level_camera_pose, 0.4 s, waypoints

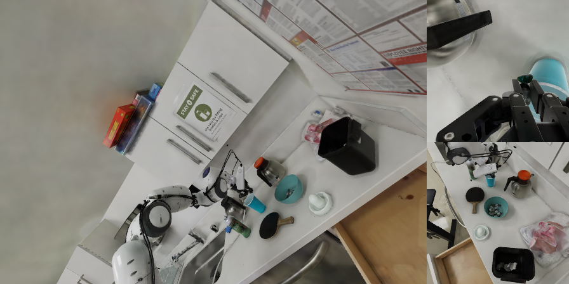R -209 440 1044, 10 91 40, -66 36 -66, 17. Camera 597, -9 7 99, 59 81 0
R448610511510591540434536434017

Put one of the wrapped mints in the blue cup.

R435612517510592537429533438000
